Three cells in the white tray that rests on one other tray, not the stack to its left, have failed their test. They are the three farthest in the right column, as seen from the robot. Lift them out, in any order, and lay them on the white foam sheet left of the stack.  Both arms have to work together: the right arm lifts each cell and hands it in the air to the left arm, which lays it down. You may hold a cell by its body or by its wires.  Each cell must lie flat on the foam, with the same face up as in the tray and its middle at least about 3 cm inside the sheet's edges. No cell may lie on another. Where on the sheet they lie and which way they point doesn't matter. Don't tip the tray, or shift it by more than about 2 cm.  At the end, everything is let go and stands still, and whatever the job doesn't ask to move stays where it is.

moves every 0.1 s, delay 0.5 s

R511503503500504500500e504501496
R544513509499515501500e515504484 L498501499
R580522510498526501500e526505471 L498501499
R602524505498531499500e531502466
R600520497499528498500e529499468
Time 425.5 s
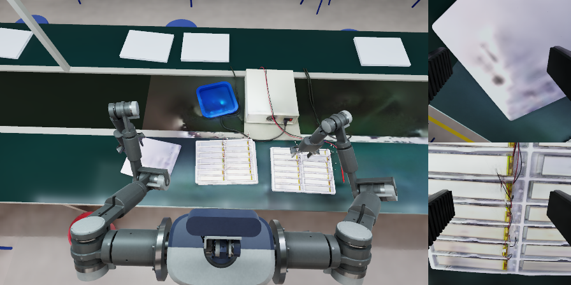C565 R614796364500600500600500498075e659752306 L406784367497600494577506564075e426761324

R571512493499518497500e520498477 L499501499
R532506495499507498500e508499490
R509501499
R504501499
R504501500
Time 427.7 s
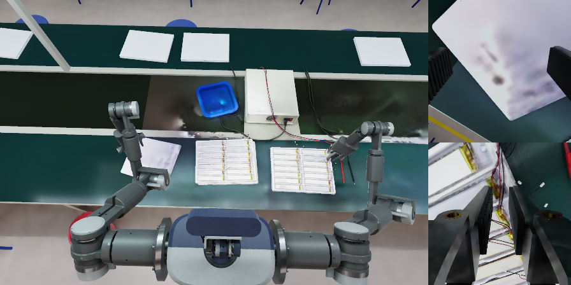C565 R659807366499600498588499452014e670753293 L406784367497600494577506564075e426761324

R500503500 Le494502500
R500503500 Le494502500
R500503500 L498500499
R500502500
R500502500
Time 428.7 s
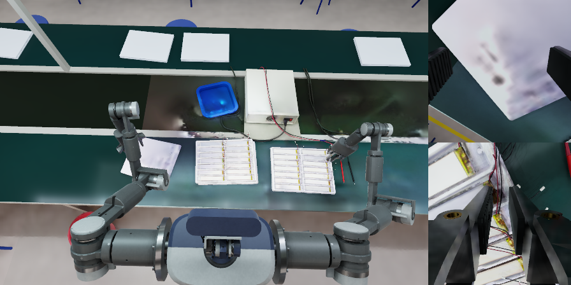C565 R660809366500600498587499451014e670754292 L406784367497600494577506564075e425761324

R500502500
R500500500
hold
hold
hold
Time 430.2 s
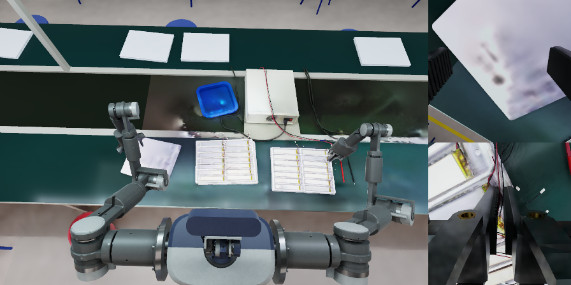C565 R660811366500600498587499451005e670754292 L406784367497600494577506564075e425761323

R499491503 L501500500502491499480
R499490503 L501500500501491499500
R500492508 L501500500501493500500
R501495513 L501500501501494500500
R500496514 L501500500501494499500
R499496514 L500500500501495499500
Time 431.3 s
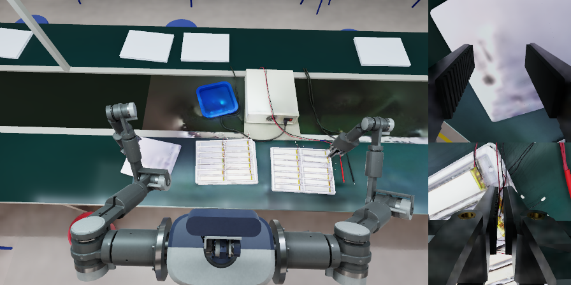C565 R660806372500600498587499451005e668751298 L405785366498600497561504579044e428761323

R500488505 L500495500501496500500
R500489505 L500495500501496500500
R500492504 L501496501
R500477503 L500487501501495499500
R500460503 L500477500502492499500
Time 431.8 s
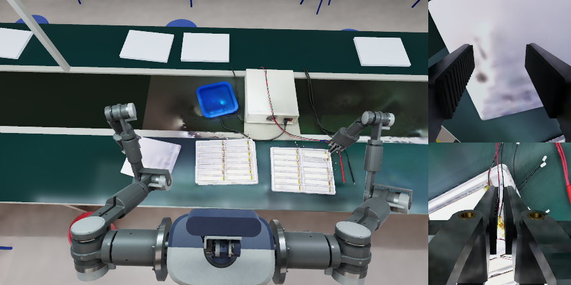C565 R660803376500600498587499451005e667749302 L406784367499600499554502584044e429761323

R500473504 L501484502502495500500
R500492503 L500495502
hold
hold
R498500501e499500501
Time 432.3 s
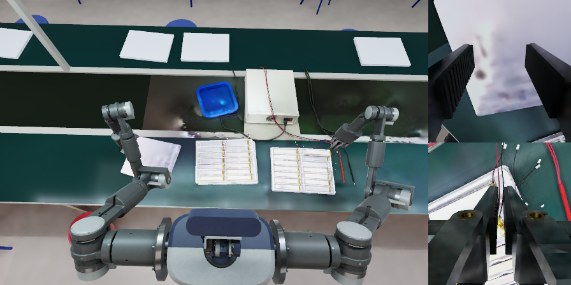C565 R660791377499600497587499452005e666745306 L405778366500600500545500589044e428759325

R490501503500501501496e496501503
R478503505500502502496e492502506
R466504508500502502496e488502510
R456504510499502503496e484502513
R447504511499503504496e480501516
R438502511500503504496e477501517
R431501508499503504496e474500518
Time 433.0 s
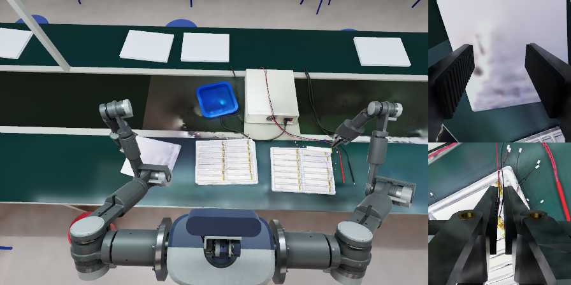C565 R657790378499600498587500450005e665742309 L405776367500600501543499590044e429757326

R425499506499503504496e471498520
R421496504499503503496e468497521
R419494500498503502496e465494522
R417492496498503502496e464492522
R417491491499503502496e463491520
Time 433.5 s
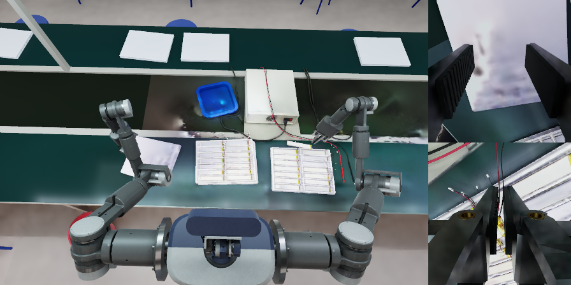C565 R631792384493600497583504444005e656743316 L405776367500600501543499590044e429757326

R420489486499503500496e463489519
R423489482499503499496e461486519
R427488478499503499496e462484517
R433489475500503498496e463483515
R439490474501502497496e463482513
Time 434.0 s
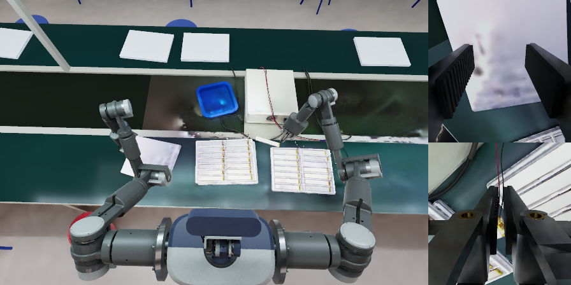C565 R589789384488599495577506436005e639740327 L405776367500600501543499590044e429757326

R446491472501503496496e465482511
R453492472501503496496e466482509
R460494473501502496496e470483507
R467495475502503496496e473484505
R473496478502503496496e476485504
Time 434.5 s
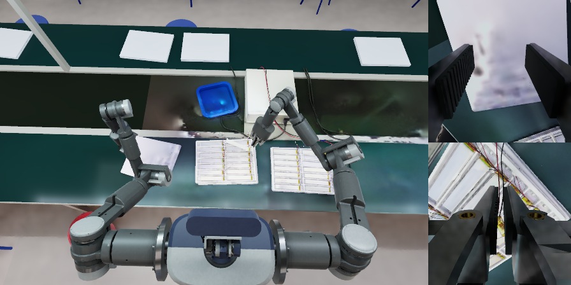C565 R551784374489599494570503429005e621733336 L405776367500600501543499590044e429757326

R478498482502502497496e480487502
R483498485502501498496e484490501
R490499489501501498496e489493501
R494500494e493496500
R497500498e497498500
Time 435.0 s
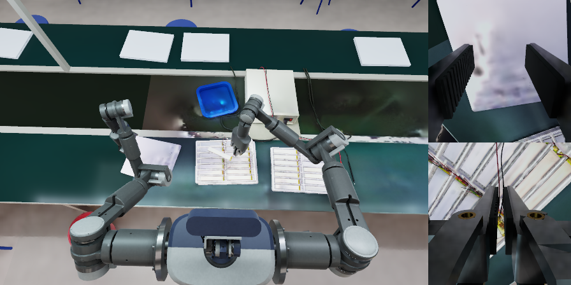C565 R528781359497600496564499423005e604724340 L405776367500600501543499590044e429757326

hold
hold
hold
hold
L502499502e500499501
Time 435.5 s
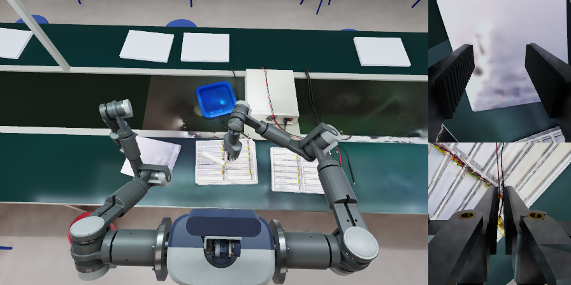C565 R523781354500600498562499422005e599721341 L405776367500600501543499590044e429757326

L506498506501501500500e501498501
L511496511502501501500e502498502
L518494516503501501500e502497502
L525493520503502500500e503496503
L531492523504502500500e504495504
L537491523505502500500e505495504
L544492521504503500500e506495504
L550492519503503500500e506494504
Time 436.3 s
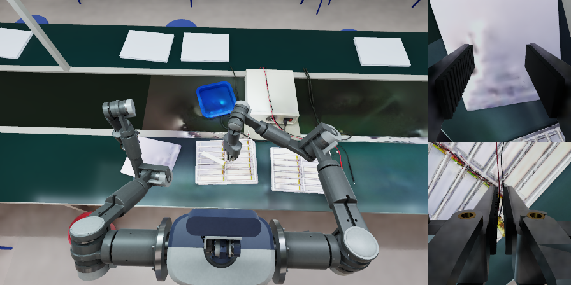C565 R523781354500600498562499422005e598720341 L409775370499600503543498590044e429756327

L555492514503502499500e507493505
L558494509502503499500e508493504
L560496503501503499500e508493504
L561498496e508493504
L560501490499502499500e509493503
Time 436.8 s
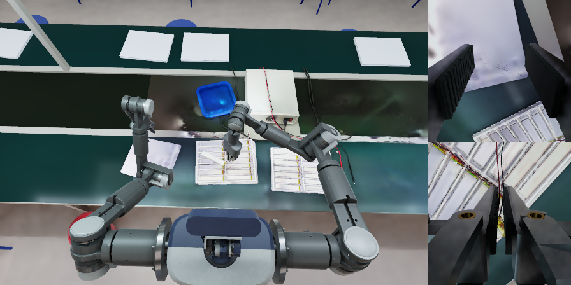C565 R523781354500600498562499422005e598720341 L429771381500599511546490589044e432754329

L557503485498501499500e509492503
L552504480497500500500e509492503
L547507476496501501500e509493503
L542508474496500501500e508494502
L535508473496499502500e508494502
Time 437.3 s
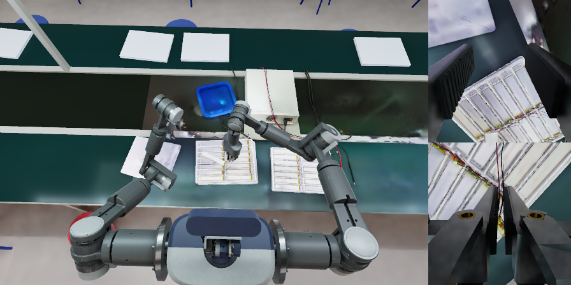C565 R523781354500600498562499422005e598720341 L461769383503599513547487587044e436750331

L529509474496499502500e507495501
L523508477497499502500e506496501
L516507481498499502500e505497501
L511505485498500502500e504497501
L506503491e502498501
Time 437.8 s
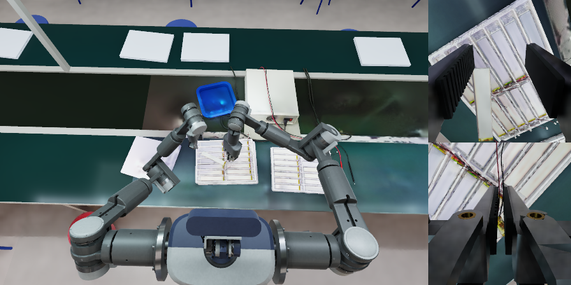C565 R523781354500600498562499422005e598720341 L487773370503600506545493589044e440747332

L503501498e501499500
L501500500
hold
hold
hold
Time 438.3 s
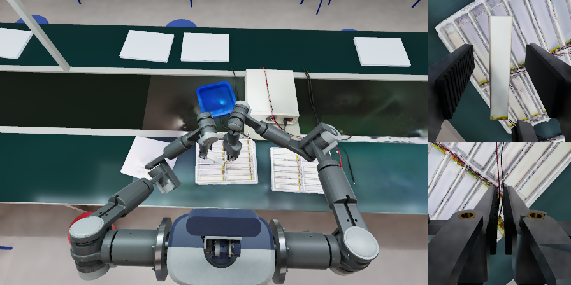C565 R523781354500600498562499422005e598720341 L497776359500600501544499590044e443745332

L501507501e491500503
L501522502499502498500e474501508
L498526502499502498500e469502508
L493514502e483501504
L496503501
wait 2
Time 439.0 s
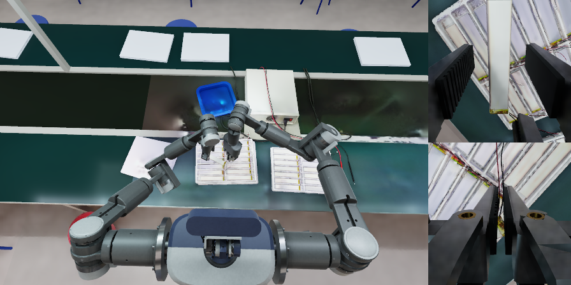C565 R523781354500600498562499422005e598720341 L500779359502600500545499589044e442744333

hold
L500501500500500500467
L500500500500500500467
L500500500500500500478
L500500500500501500489
L499500500500501500489
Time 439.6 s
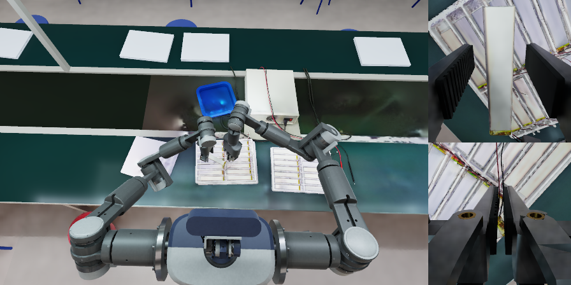C565 R523781354500600498562499422005e598720341 L498784360502600500546499589044e435745335

L500500501500500500489
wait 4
R500499500500500500533
R500499500500500500533
R500497500500501500526
R500494500500501500508
R500485500
R500477500
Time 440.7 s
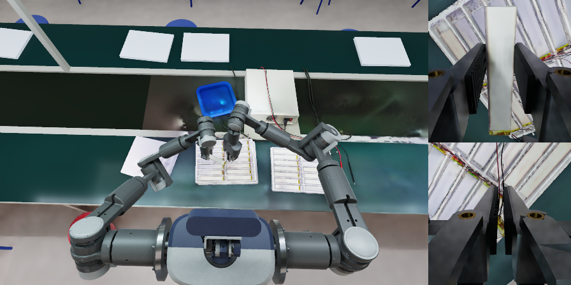C565 R523781354500600498562499422010e598720341 L498784360502600500546499589022e435745335

R499484501
R499495501
hold
hold
L498501500e498501500
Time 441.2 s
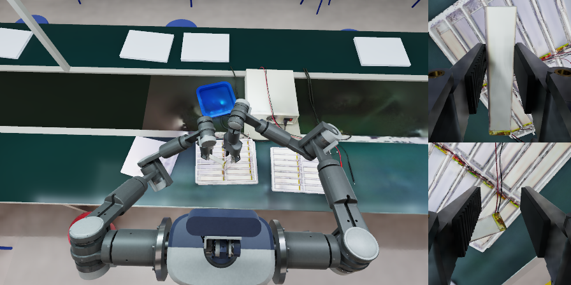C565 R523776354500600498562498422035e598718341 L498784360502600500546499589022e434745335

L494503503499502499490e495504499
L488506507499505499490e490506498
L482509510499506499490e486509498
L476512512499507499490e482511497
L470515513499508499490e478513496
L464516515500509499490e474514494
L460517516500509499490e472515493
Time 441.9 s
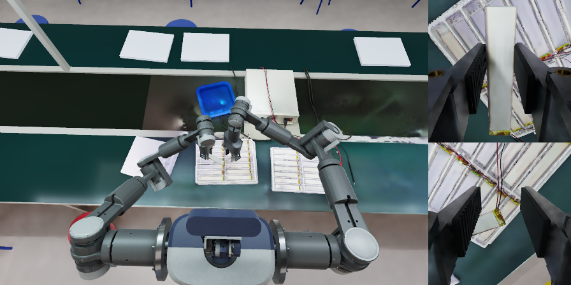C565 R523774354500600498562499422035e598716341 L497784361503600499549499587022e433746335

L456519516500510499490e471515492
L451519515500511499490e469515490
L448519514500511500490e469514489
L447518513501511501490e469512488
L446516510501510501490e469511487
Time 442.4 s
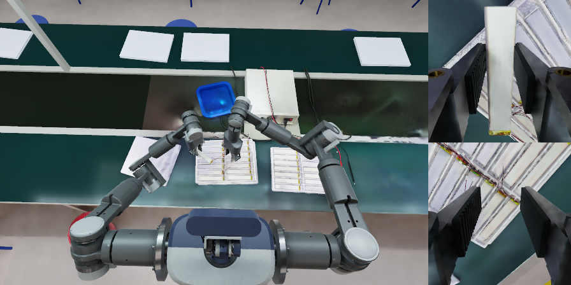C565 R523774354500600498562499422035e598716341 L482791368505600498563499577022e423751333

L446515508501510501490e470511487
L448514507501510501490e472509487
L450512505501509502490e474507487
L454510504501508502490e477506488
L461507502501507502490e480505489
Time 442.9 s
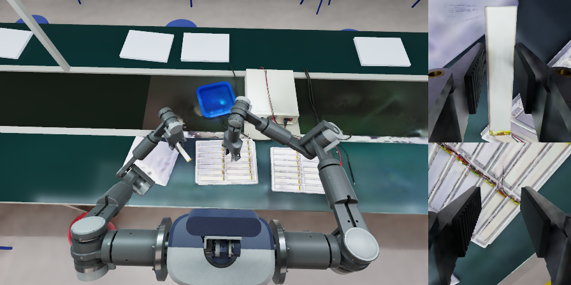C565 R523774354500600498562499422035e598716341 L457800377505600498580497560023e407758328

L468505501501505502490e484504491
L476504501501504501490e488503493
L486503500e493502496
L494501499e497500499
hold
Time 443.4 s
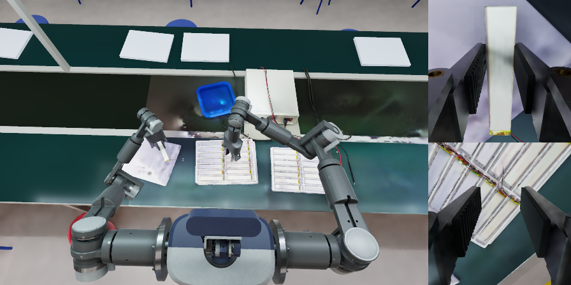C565 R523774354500600498562499422035e598716341 L429806381502600500591498542023e393763322

hold
hold
hold
L500501500
L500502500
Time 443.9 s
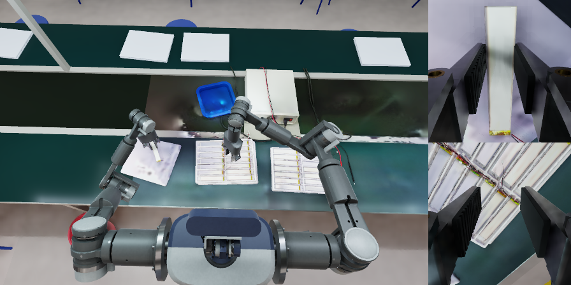C565 R523774354500600498562499422035e598716341 L423807381501600501592499539023e389764320

L500503500
L500503500
L500502500
L500503500
L500503500
L500503500
L500502500
L500502499
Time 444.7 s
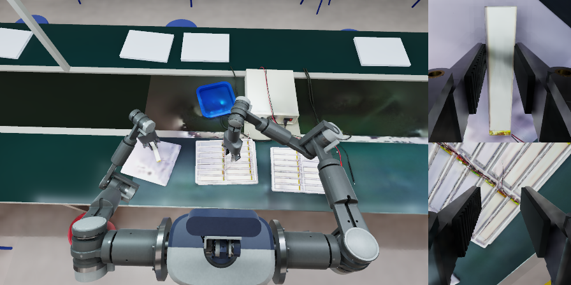C565 R523774354500600498562499422035e598716341 L423808381501600501592498539023e389764319

L500503500
L500503500
L500503500e505503499
L500503500e506503499
hold
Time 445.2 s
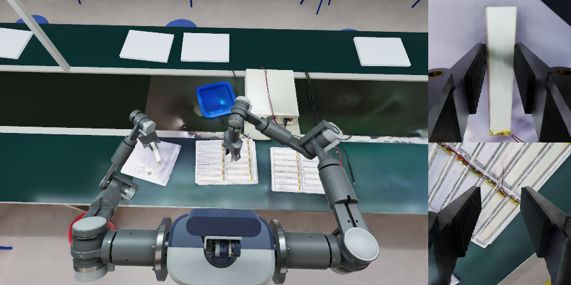C565 R523774354500600498562499422035e598716341 L423810381501600501592498539023e389765319

L501501500
L500502500
L500503500
L500503500
L500502500
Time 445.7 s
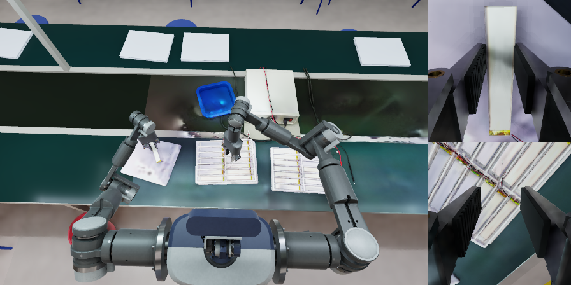C565 R523774354500600498562499422035e598716341 L422811381501600501592499540023e389765318

L500502500
L500503500
L500503499
L500503499
L500503500
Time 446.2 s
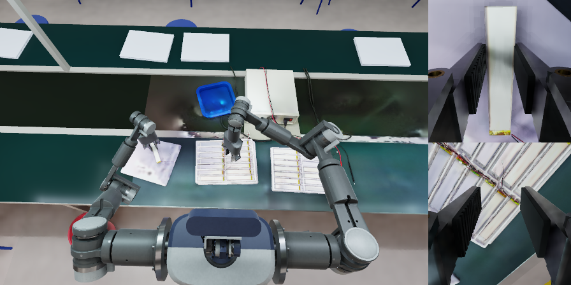C565 R523774354500600498562499422035e598716341 L422812381501600501592499540023e389766317

L500503500
L500502500e506503499
L500502500e506503499
L503503500
L501502500
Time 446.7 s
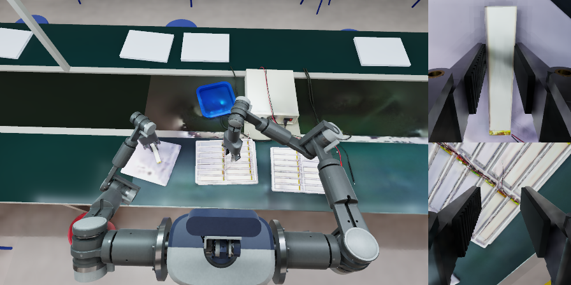C565 R523774354500600498562499422035e598716341 L422813381501600501592499540023e390766317

L500500500
hold
hold
hold
L500500500500500500515
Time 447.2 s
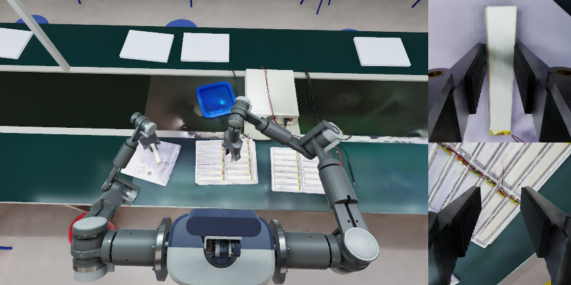C565 R523774354500600498562499422035e598716341 L422814381500600501592499540023e391767316

L500500500500500500515
L500500500500500500512
hold
hold
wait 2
L500489500
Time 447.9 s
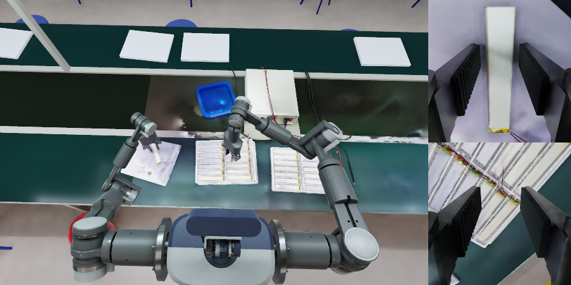C565 R523774354500600498562499422035e598716341 L422814381501600501592499539035e391767317

L500478500
L501463502
L501453502
L501470504
L502491504
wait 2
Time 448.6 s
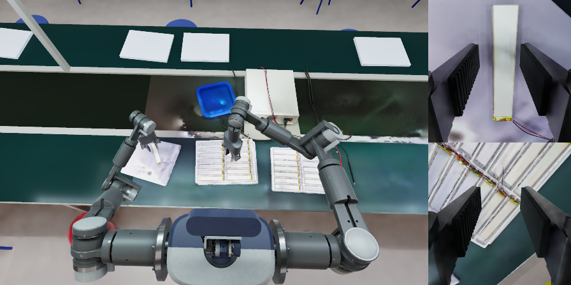C565 R523774354500600498562499422035e598716341 L421808380500600500592500540035e391765318

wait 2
R502501502e502500500
R508504506500498500500e507500501
R516507511500497500500e515500501
R525511517499497499500e522500501
R533514522498495499500e529500501
R541516526499495500500e536501499
R550518528499495500500e543501498
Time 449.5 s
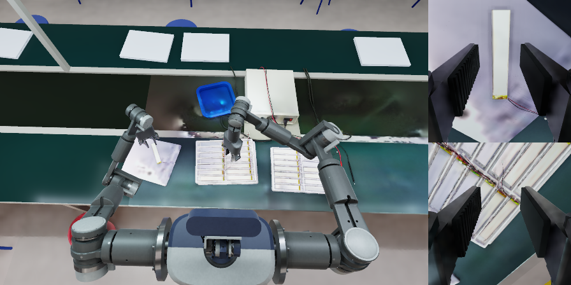C565 R524774355500600498563499422035e600716341 L422798381500600501592499540035e393761323

R557520529498494499500e546499495
R564521529498494499500e549498492
R570521527499494500500e554498488
R577521525499494500500e557497484
R581520521499494500500e556496481
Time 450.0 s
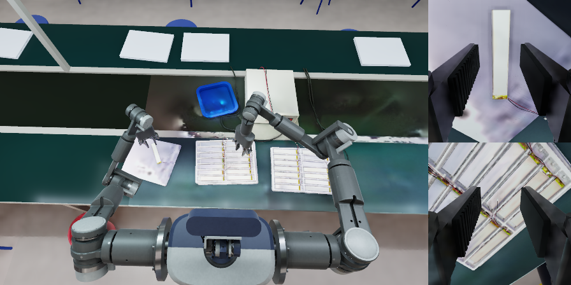C565 R539781365500600496571498429035e613717341 L422798381500600501592499540035e393761323

R585519518500494501500e556495477
R587518514500494501500e555494473
R588516508500495500500e550493471
R587514503501495500500e547492468
R586512499501495500500e544492467
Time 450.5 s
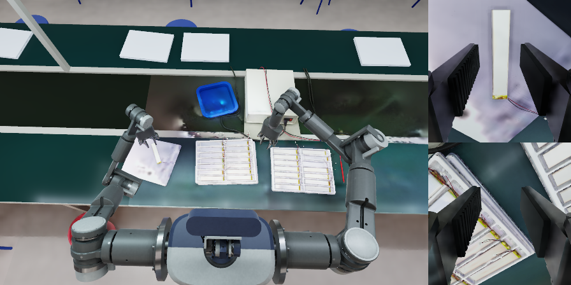C565 R578793379500600494582497443035e642715334 L422798381500600501592499540035e393761323

R583510495501496499500e539492466
R577508492501496499500e534491467
R570507489501496499500e530491468
R562505488502497499500e526492470
R553503488501498499500e521493473
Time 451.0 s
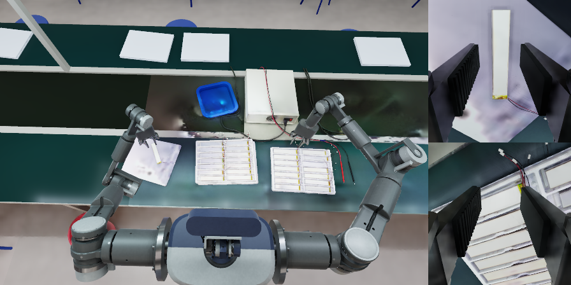C565 R617800383498600495589499455035e665712320 L422798381500600501592499540035e393761323

R544502489501499499500e516495478
R531502491e511496484
R518501494500499500500e506497490
R507500497e502499497
R502500499
